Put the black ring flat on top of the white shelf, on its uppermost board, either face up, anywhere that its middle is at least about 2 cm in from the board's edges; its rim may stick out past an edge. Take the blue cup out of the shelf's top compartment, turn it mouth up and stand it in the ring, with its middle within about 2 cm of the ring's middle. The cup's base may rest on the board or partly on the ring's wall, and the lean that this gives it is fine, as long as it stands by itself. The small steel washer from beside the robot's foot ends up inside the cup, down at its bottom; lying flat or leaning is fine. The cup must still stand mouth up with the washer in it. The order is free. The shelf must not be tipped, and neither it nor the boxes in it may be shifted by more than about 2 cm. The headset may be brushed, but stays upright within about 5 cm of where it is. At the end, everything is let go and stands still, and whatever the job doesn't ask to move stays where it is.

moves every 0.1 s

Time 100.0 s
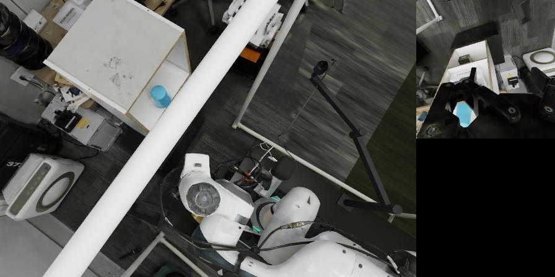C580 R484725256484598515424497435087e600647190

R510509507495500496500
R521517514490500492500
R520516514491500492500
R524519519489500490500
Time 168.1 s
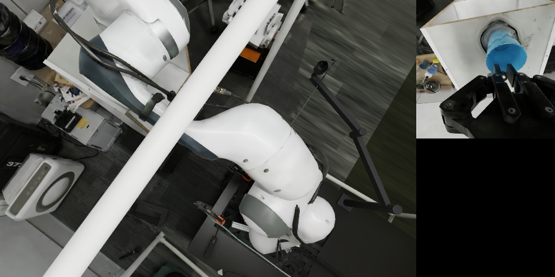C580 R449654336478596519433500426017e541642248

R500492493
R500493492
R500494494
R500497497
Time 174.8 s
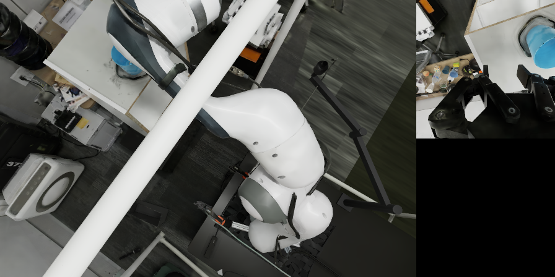C580 R467651353482596523422501438052e542644254

R524497521501503502500
R524497523501503502500
R522497522501503502500
R515498518
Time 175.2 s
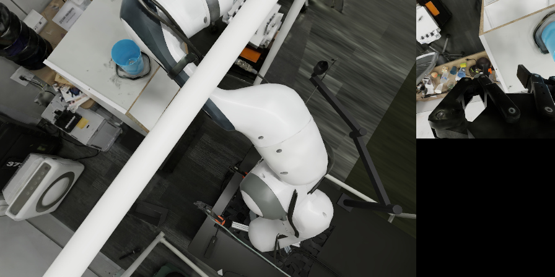C580 R474651359484595525418501443052e544644255

R512499515501501502500
R510499513
R509498511501500502500
R509498511
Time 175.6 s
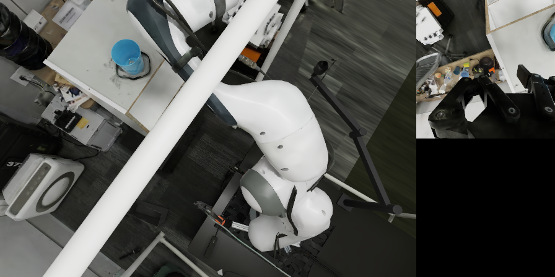C580 R477651361484595526417501444052e544645257

R508498511501500502500
R508498511
R508498511501500502500
R507498510
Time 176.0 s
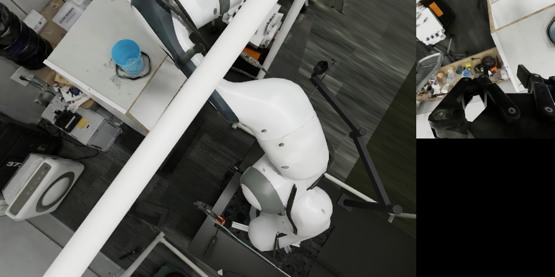C580 R479650364484595527416501446052e544645258

R505499507
R503499505
R501499504
R501499504
R501499504
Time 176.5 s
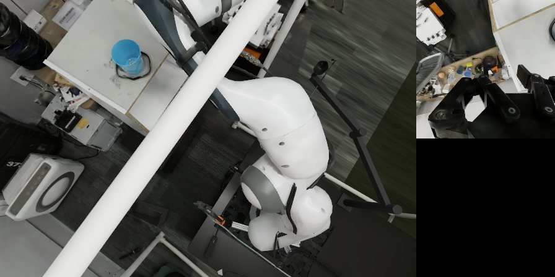C580 R480650365484595527415501447052e544646258

R501499503
R501499502
hold
hold
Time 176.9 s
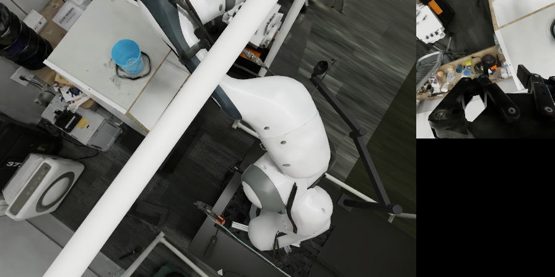C580 R481650366482595527416500446052e545646258

R498501499
R498501499
hold
hold
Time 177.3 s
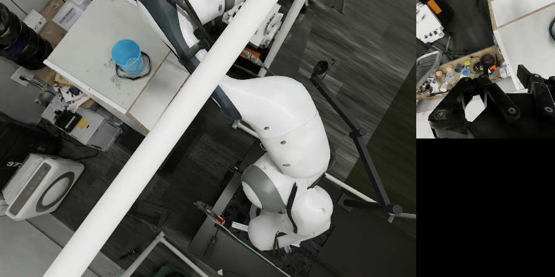C580 R480650365482595527416500445052e545646258

hold
hold
hold
hold
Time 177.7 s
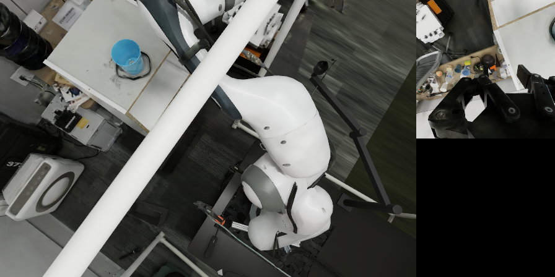C580 R480650365482595527416500445052e545646258

hold
hold
hold
hold
